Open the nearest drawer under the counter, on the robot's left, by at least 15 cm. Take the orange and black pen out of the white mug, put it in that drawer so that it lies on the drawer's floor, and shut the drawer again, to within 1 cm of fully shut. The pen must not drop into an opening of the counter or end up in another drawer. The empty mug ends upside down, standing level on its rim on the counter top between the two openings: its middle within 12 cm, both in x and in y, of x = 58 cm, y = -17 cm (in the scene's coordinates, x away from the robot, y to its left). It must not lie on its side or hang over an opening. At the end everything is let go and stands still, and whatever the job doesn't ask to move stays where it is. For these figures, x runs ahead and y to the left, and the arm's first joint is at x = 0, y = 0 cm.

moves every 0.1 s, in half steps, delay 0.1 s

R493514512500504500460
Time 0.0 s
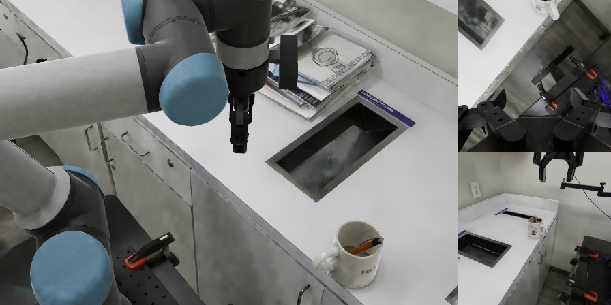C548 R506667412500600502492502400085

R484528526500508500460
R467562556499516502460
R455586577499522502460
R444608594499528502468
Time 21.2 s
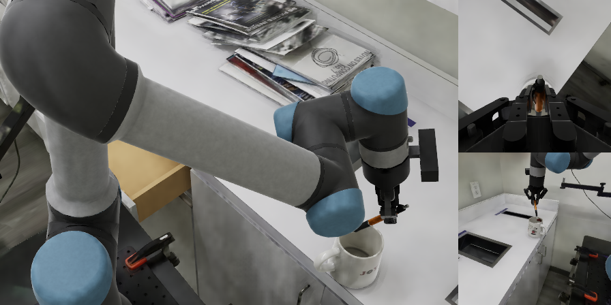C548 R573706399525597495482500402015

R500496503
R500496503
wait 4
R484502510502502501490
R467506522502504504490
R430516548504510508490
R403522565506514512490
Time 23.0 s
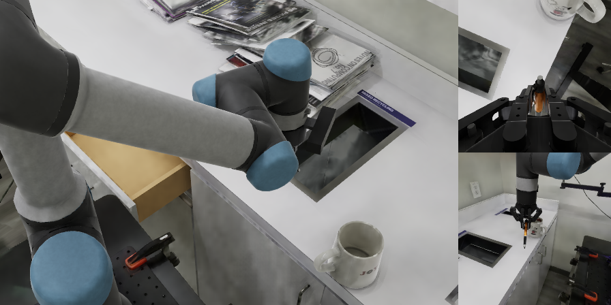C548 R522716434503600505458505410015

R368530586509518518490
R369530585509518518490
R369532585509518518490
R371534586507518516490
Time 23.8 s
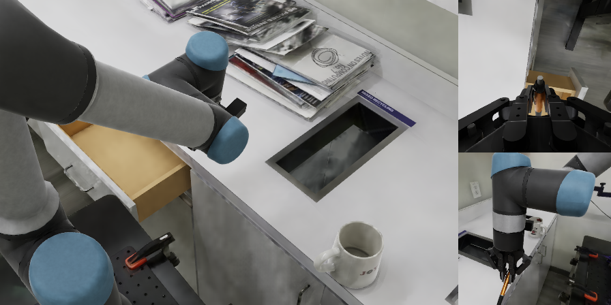C548 R478730466485597518438505422015

R394586573507516516490
R394584573507516516490
R396584568506514515490
R399582564504514514490
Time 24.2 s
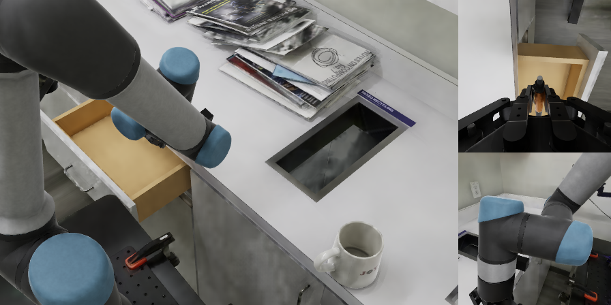C548 R459744480478594525430503429015

R406576555502510510490
R412572552502506507490
R420564541
R426560538
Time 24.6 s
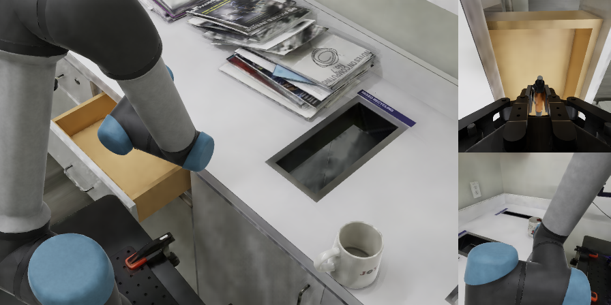C548 R443757490475593528427501432015

R444546524
R461536517
R482518506
R493510502
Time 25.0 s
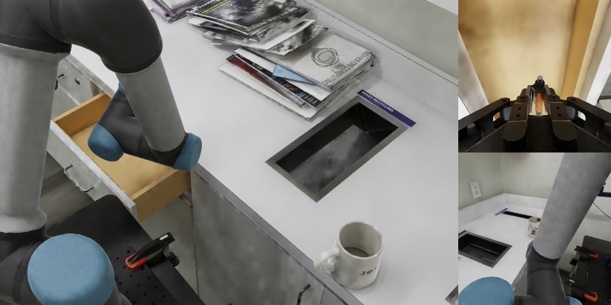C548 R435763494475593528427500432015

R500504497
R500504497
R500504497
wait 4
R496512502
R492520506
R485544516502500501490
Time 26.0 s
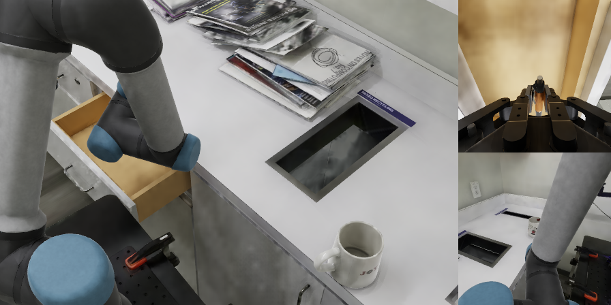C548 R434765494475593527427500432015

R481558523503500503490
R476574527503500505490
R474576528503500505490
R477568525
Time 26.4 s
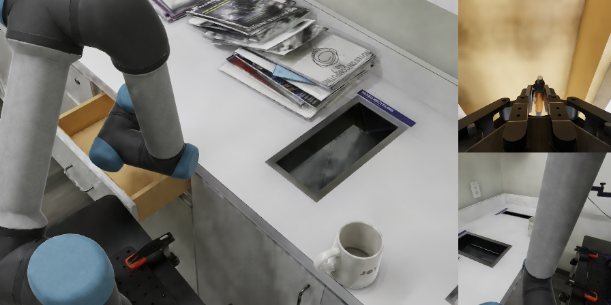C548 R430777498473592529427500432015

R482560522503500503490
R489544514
R492536509
R495522506
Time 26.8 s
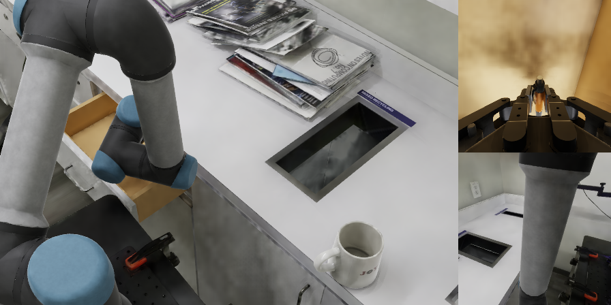C548 R428786501472591530426500432015

R496518505
R497510503500500500514
R500504503500500500511
R500500503500500500511
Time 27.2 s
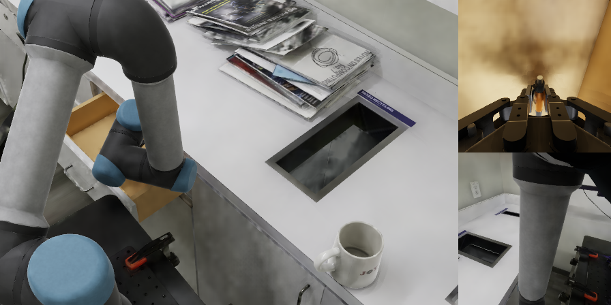C548 R427789502472591530426500432023

hold
hold
hold
hold
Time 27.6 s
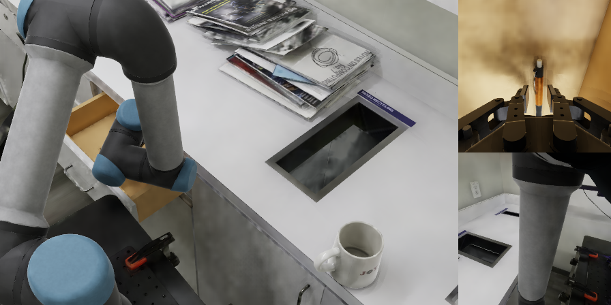C548 R427789502472591530427500432026

hold
R507484495497500497500
R510470490494500495500
R522438479489500488500
R528416471484500485500
R532404461481494479474
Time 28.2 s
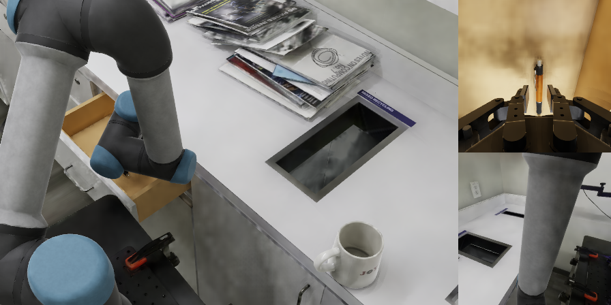C548 R431780498477594524426499432026

R530410457481488479474
R523424452484476479476
R520434450485468480491
R510448446487456481500
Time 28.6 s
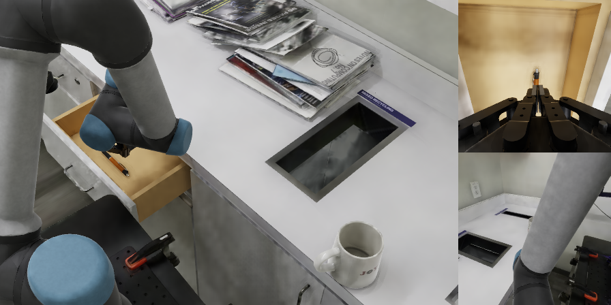C548 R435766490488599511435500424001

R504454444489450486500
R483468435493430497500
R467478429495414506499
R451492424499394514499
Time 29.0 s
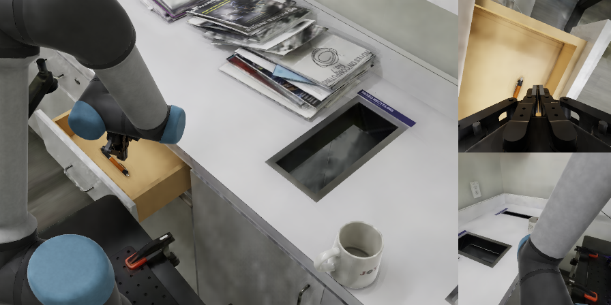C548 R434760479490599500472497404001

R445496422499388517499
R442500422499386520499
R444502423499390517499
R454518442502412510499
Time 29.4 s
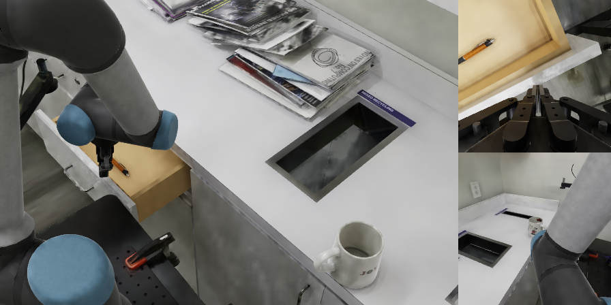C548 R424760465482598489542498409001

R464530458506432502499
R480550486509464492499
R490560500513482487499
R497554507511498486499
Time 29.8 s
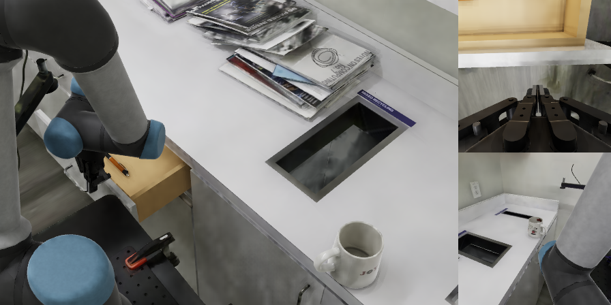C548 R419767461488599489567500426001

R497540503508500491499
R499518502
R498508499
hold
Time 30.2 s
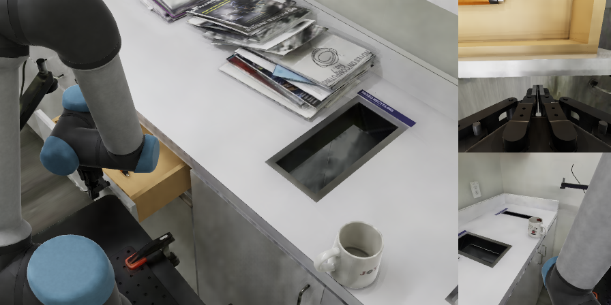C548 R419772462492599493567500426001

hold
R505502504505500497499
R509504508508500494499
R514506514509500489499
R519506518510498488499
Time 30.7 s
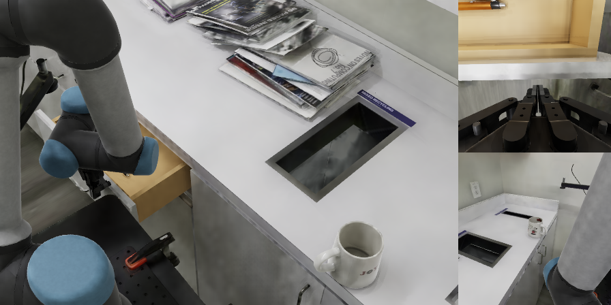C548 R420773463495600497567500426001

R518506520509498489499
R519506518509500492499
R518504520506500492499
R524502525508500491499
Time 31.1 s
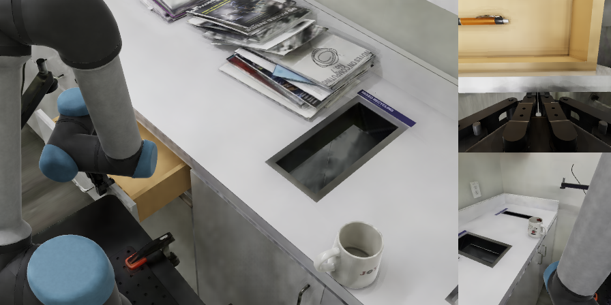C548 R424774467502600502568501426001

R533502535510500488499
R543502545513500487499
R554500557515500484499
R559500564517500483499
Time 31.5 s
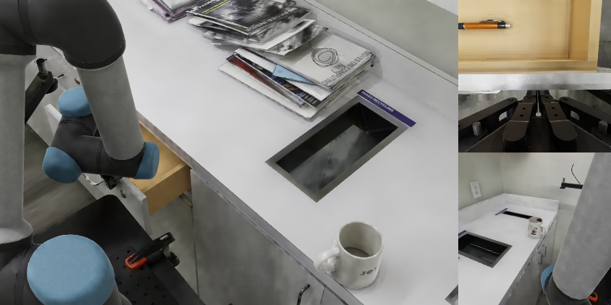C548 R431774474509599509568500427001

R561500568519502480499
R561500568519500480499
R559498564518500481499
R559498561517500483499
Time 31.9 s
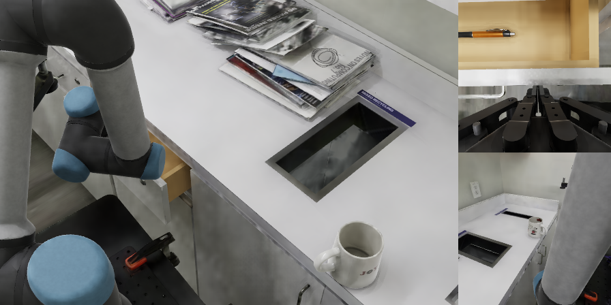C548 R441774485522596520568500427001

R551498554514502486499
R545498549513500487499
R535498539510500490499
R530500532508500494499
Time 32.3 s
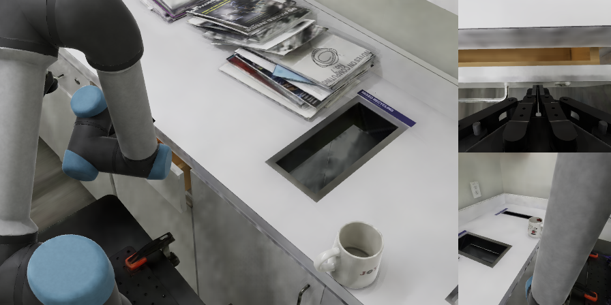C548 R449774494529592527568500427001

R524500525
R520500519
R516498513
R511500509
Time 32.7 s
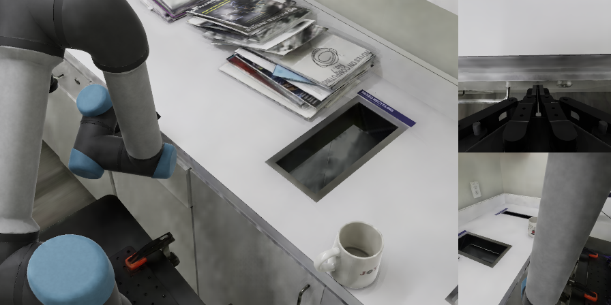C548 R452774497531591529568500427001

R506500505
R505500504
R503500503
R503500503
hold
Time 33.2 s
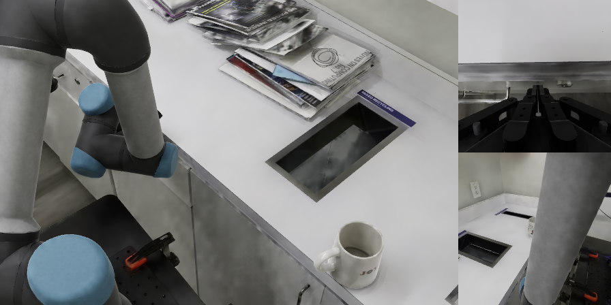C548 R453774498531591529568500427001

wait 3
R499490492
R497478482
R503454458
R508436442
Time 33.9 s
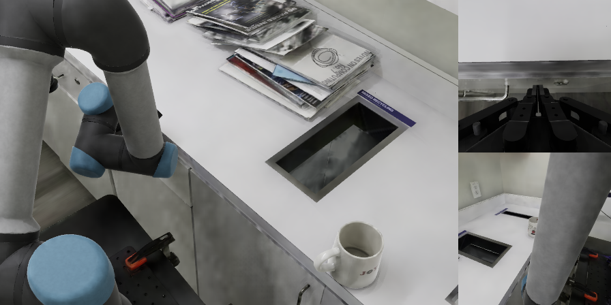C548 R453771495531591529568500426001

R534416427497500503540
R553408425495500503540
R576404423493500505539
R582404422493500505527
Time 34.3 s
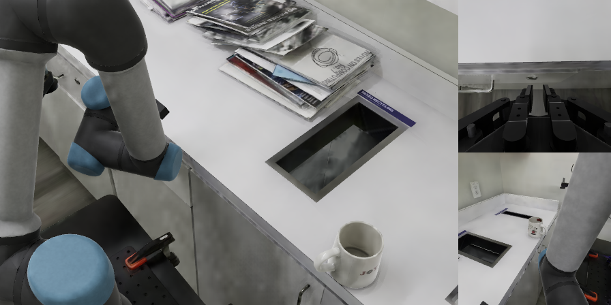C548 R462755481529592526568499426027

R588412414496504505515
R589418410497506503500
R593436398500512500500
R594444391503516497500
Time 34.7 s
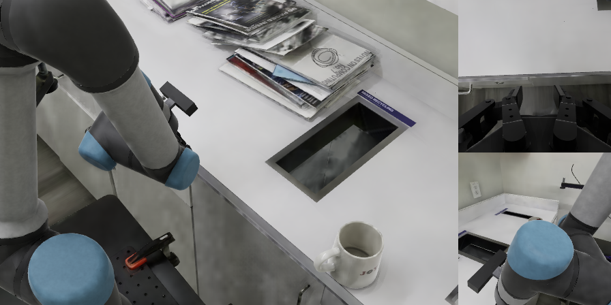C548 R479740465528593523565499424042

R595456384505520494500
R595456384505520491500
R596456385505520491500
R596456385505520491500
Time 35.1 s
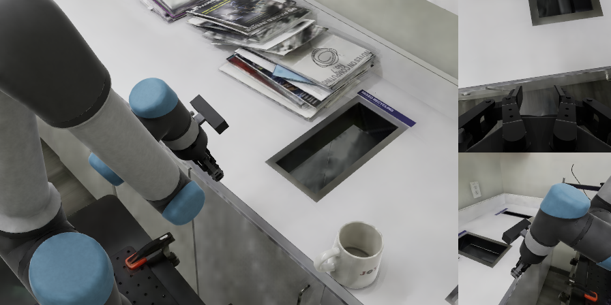C548 R497732444536591521554498416042

R596456385506520492500
R595458384505520494500
R595458384505520494500
R593458385503518493500
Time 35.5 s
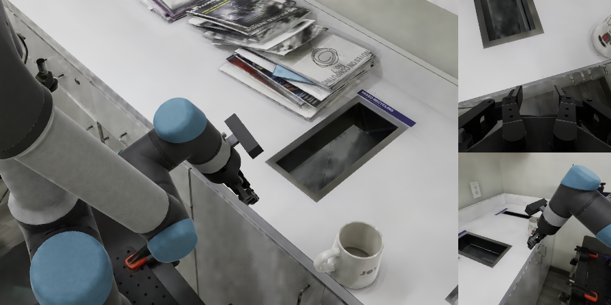C548 R515724423542589519543499410042

R589472387503516493500
R584484390504514495500
R572506399503508497500
R563518407
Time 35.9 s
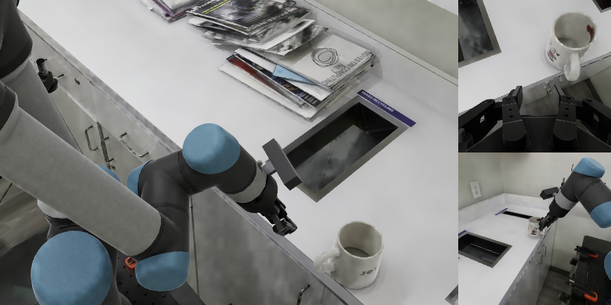C548 R532720402547586517534500406042

R544522433
R531518453
R512508482
R503504493
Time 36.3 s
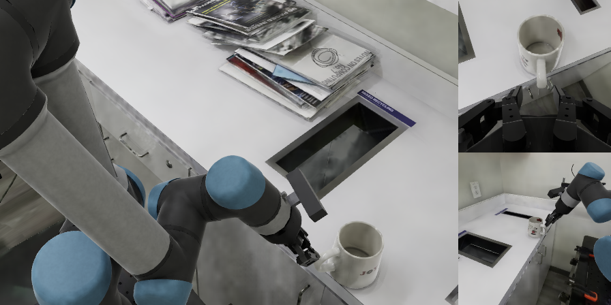C548 R538724392547586517534499406042

hold
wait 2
R503510503503500497500
R507522503502500494500
R516546505506500489500
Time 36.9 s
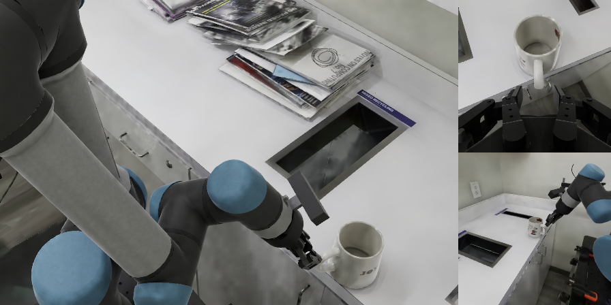C548 R539725392549585518534500406042

R522560508508500484500
R527566511510498482500
R528562513508498484500
R525548510505500491485
